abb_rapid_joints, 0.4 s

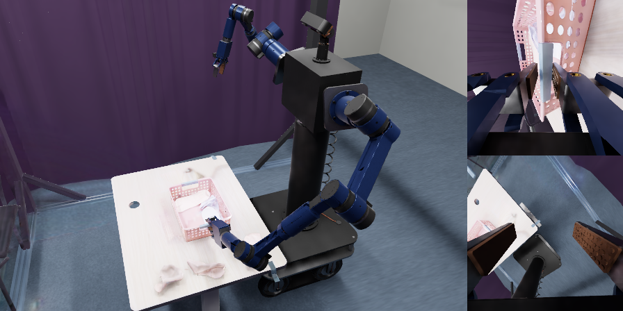R joints 55 -51 -152 -69 -122 -98, 230 -506 411, 27 -1 -96, -64 -75 -17, 75. L joints 43 57 -49 -8 -54 45, 495 183 77, 8 -89 -44, -1 44 -90, 20. Camera 774 1242 1159, -28 -78 -56, -94 34 0
T_ROB_R: MoveAbsJ [55.2,-51.2,-152.1,-69.0,-121.6,-98.5], vmax, fine, tool0;
T_ROB_R: g_MoveTo 75.4;
T_ROB_L: MoveAbsJ [43.2,57.2,-49.2,-7.8,-54.1,45.5], vmax, fine, tool0;
T_ROB_L: g_MoveTo 19.6;

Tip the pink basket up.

T_ROB_L: MoveAbsJ [43.2,57.2,-49.1,-7.8,-54.1,45.5], vmax, fine, tool0;
T_ROB_L: g_MoveTo 11.2;
